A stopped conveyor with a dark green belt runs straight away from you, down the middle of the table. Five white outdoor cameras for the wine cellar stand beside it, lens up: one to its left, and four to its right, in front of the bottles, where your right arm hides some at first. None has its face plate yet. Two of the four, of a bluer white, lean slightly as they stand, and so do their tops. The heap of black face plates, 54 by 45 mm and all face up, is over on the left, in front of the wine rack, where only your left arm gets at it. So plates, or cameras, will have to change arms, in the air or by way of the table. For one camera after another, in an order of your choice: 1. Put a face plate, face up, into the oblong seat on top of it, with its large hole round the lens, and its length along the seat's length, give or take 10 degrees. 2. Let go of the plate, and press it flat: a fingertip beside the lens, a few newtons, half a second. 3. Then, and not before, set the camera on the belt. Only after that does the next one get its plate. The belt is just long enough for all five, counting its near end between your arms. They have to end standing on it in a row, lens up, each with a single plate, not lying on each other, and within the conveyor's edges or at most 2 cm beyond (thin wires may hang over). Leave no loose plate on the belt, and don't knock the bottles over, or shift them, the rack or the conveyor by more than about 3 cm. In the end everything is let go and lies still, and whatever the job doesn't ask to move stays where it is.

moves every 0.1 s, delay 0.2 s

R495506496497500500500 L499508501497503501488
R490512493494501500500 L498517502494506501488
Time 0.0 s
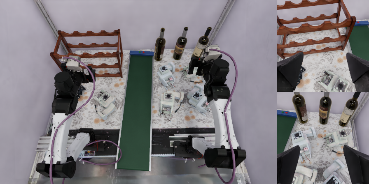C562 R577659382494523597599492508087 L429661373510513599599502490088

R474522484490499500500 L486535506487508503491
R459529476487497500500 L475551510481509504500
R448535465484495501500 L464565511476509505500
R446537458482495500500 L460572510474510505500
R448539452481495500500 L458573505474511506500
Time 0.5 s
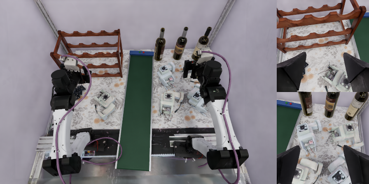C562 R565667377488534593599492515087 L420672376510529595599502489076

R451542449480495499500 L456570502475511506500
R457544445480496498500 L455564498477511507500
R461544442480496497500 L453558498478511507500
R466544439480495496500 L449552498479510507500
R470543437480495496500 L447548498480510507500
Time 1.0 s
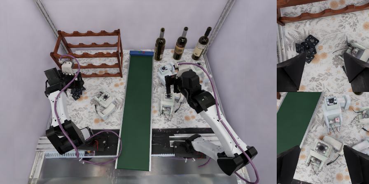C562 R542681357476554580595495531087 L399706377512565575599498486076

R476544434480494495500 L451544498483509507500
R480544432480494494500 L456541499486507506500
R488541436481493493500 L469531502491505505500
R493538441483494493500 L479522507495503504500
R499530455487496494500 L488510508499503503500
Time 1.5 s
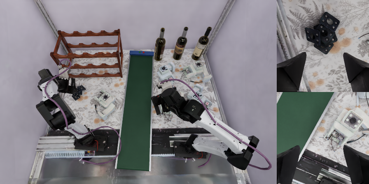C562 R528697332468574560588499548087 L382727376514582556598497480076

R501524465490497495500 L492502510502502503500
R503515478494498496500 L493495510503502503500
R503509485496499498500 L494493510504502503500
R503505491 L495493508503502503500
R503503493 L495493508503502502500
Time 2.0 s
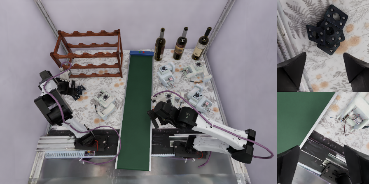C562 R526706319469582549584500554087 L381732376514584552598496480076

R503502495 L495494507503502502500
R503502495 L495494507503502502500
R503502495 L496494507502502502500
R503502495 L497494506
R503502495 L498496503
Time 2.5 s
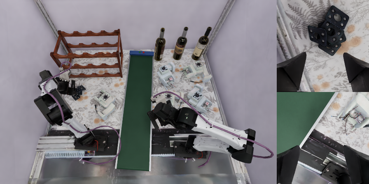C562 R527706319469582548584500554087 L380732377514583553598498479076

R502502496 L500499500
R501501498 L502501498
L502501499
L502501499
L502501498
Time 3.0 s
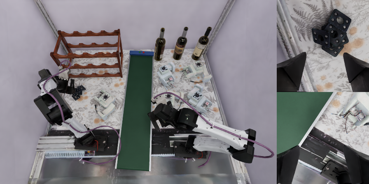C562 R527706318470583547584500554087 L379730378513583554597500478076

L502501499
L502501498
L502501499
L502501498
L502501499
L504501502498504501492
L506501506497510502492
L514506514493519504494
L520510521490527506500
L528515526489533508500
L532519526488535510500
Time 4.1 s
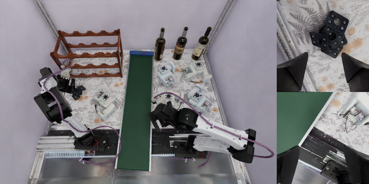C562 R527706318470583547584500554087 L382731383519585549594500465069

L527518522490531510500
L521516519492526510500
L508518506494516507500
L500522496495508505500
L496519490496503503500
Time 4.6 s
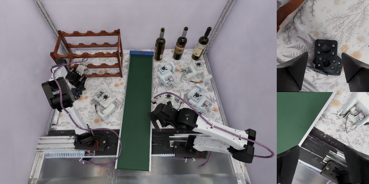C562 R527706318470583547584500554087 L394739394527591531573502432069

L497517488496501502500
L497514490497500501500
L496511492
L495509494
L495508494
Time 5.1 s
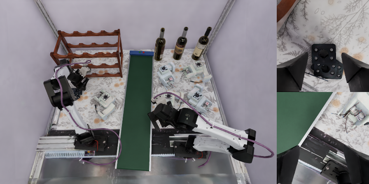C562 R527707318470583547584500554087 L394742393527592528571500430069

L496508494
L496507494
L496505496
L497502499
hold
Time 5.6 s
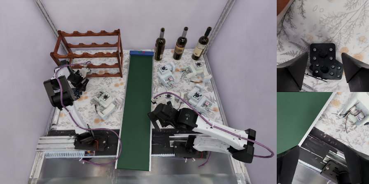C562 R527707318470583547584500554087 L394744391527592527572500430069

hold
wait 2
L501499501500500500494
L501499500500500500494
L501499500500500500487
L501499501500500500487
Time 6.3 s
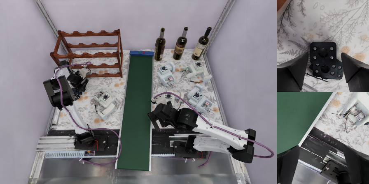C562 R527707318470583547584500554087 L393744391526593527572500430064

L501499500500500500487
L501499500500500500487
L501499500500500500487
L501499500500500500487
L501499500500500500494
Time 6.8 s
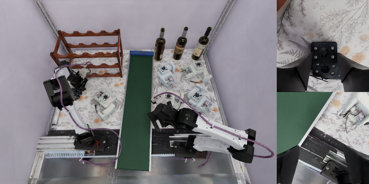C562 R527707318470583547584500554087 L393744391526593527572500430051

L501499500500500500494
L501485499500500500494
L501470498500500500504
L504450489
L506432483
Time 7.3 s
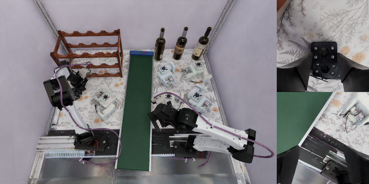C562 R527707318470583547584500554087 L393744391526593526572499430051

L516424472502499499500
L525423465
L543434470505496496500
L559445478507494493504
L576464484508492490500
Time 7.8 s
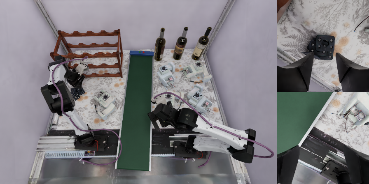C562 R527707318470583547584500554087 L397721384525592530572503431045

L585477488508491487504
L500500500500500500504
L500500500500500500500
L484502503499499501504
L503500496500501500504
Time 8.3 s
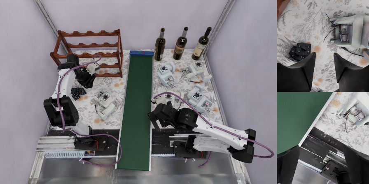C562 R527707318470583547584500554087 L414713380528590535574504432035

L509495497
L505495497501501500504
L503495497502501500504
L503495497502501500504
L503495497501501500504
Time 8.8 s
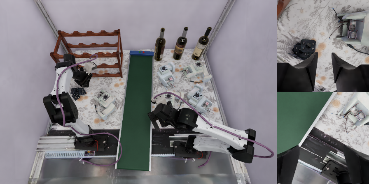C562 R527706318470583547584500554087 L414715380527590533574503432027

L503495499501501500504
L502498500501500500504
L501500500500500499504
L500500500500500499504
L500500500500500499504
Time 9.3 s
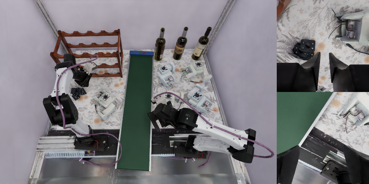C562 R527706318470583547584500554087 L414713379527590534573504432018

L500500500500500499504
L500500500500500500504
L501500500500500500504
L501500500500500499504
L500500500500500499504
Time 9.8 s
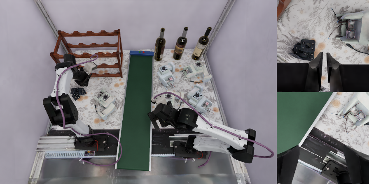C562 R527706318470583547584500554087 L414713379527590534573504432008

L500500500500500500504
L501500500500500500504
L501500500500500500504
hold
L491508507502503507540
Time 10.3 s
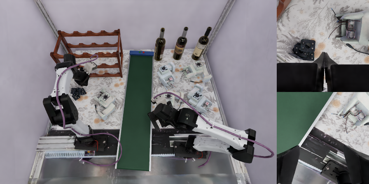C562 R527706318470583547584500554087 L414713379527590534573504432000

L482516514503505515540
L471536522504510527540
L462553530504513537530
L462564528503513537526
L463566525502511534515
L468550518503506524500
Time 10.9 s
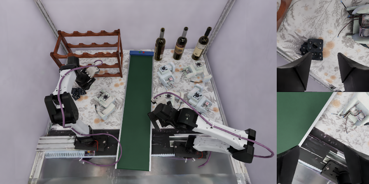C562 R527706318470583547584500554087 L409726382511594532562519424067

L474536515503503515500
L480522513503501509500
L483516509502500506500
L486512505500499505500
L487510502500499504500
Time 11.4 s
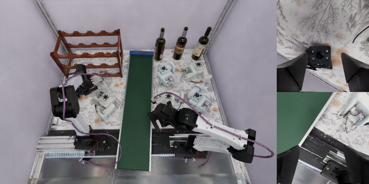C562 R527706318470583547584500554087 L404740384499595531553527419068

L488509502499499504500
L489508502499499504500
L490508501499498504500
L490508501499498504500
L491507501499498503500
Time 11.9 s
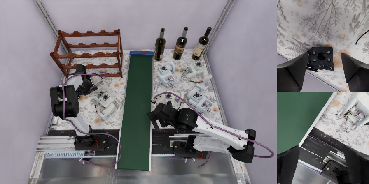C562 R527706318470583547584500554087 L403741384498595532552528419068

L493504501
L496502500
hold
hold
hold
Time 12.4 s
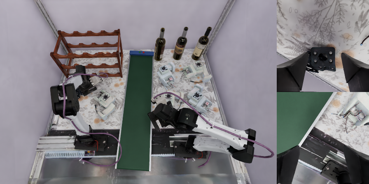C562 R527706318470583547584500554087 L400743385495595531552529420068

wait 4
L497500501500499500500
L493500502499498501500
L492503500498497501500
L492505499498497500500
L494502500
L496499502
L498498503
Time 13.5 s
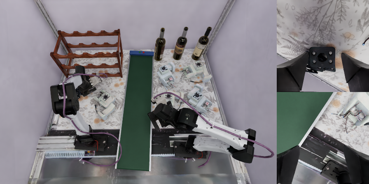C562 R527706318470583547584500554087 L398745384494596529554528420068

L499498503
L499498503
L499498503
L499498503
L499497503
L499497503
L499496503
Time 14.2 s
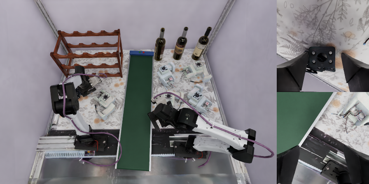C562 R527706318470583547584500554087 L398745383494596528554527420068

L499497502
hold
hold
hold
hold
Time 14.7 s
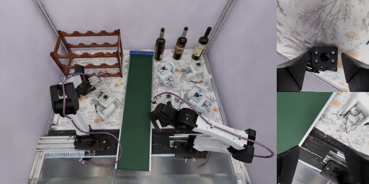C562 R527706318470583547584500554087 L398744384494595530554528421068

L500501499
L499502499499500500500
L499502499499500500494
L499502499499500500494
L500502500499500500487
L500501500500500500487
L500501500500500501487
L500501500500500501487
L500500500500500500487
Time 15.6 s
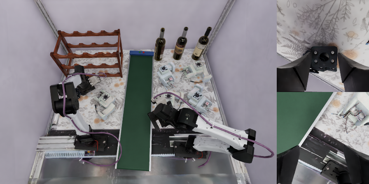C562 R527706318470583547584500554087 L397745384494596529555527421053

L500500500500500500487
L500500500500500500494
L500500500500500500494
L502490495499499500494
L503479491497499499504
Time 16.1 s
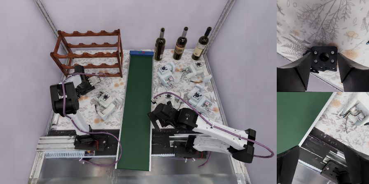C562 R527706318470583547584500554087 L397745384493596529555527421051

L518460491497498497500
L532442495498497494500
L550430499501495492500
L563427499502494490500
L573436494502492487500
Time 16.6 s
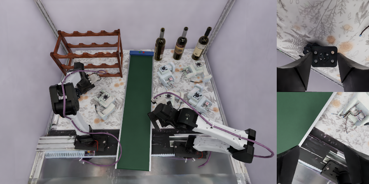C562 R527706318470583547584500554087 L402733385495596526557525421051

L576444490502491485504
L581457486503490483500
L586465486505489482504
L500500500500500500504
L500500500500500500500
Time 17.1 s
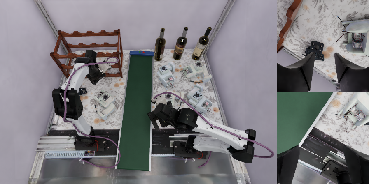C562 R527706318470583547584500554087 L430714387505595532563522426040

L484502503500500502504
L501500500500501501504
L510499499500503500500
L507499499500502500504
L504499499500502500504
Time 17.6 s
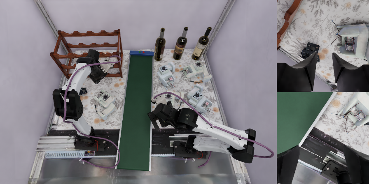C562 R527706318470583547584500554087 L430714387504595532564522427030

L504499500500502500504
L504499500500502500504
L503499500500501500504
L502499500501501500504
L500499500501500500504
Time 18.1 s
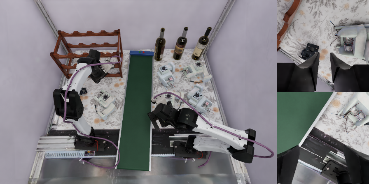C562 R527706318470583547584500554087 L430714387505595532564522426020

L500499501501500500504
L500499500501500500504
L500499500501500500504
L500499500501500500504
L500499500501500500504
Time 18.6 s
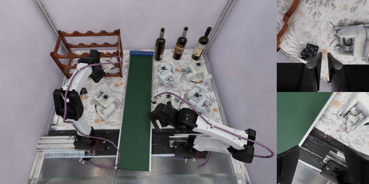C562 R527706318470583547584500554087 L431714387505595532564522426012

L500499500501500500504
L500499501501500500504
L500499500501500500504
L500499501501500500504
L500499500500500500504
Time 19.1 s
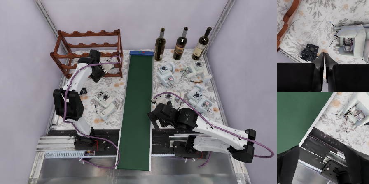C562 R527706318470583547584500554087 L431714387505595532564522426001

L499499500
hold
L494506502499504499540
L489512504498507498540
L472528507493511496540
L456545507489512494531
L441561505484512494526
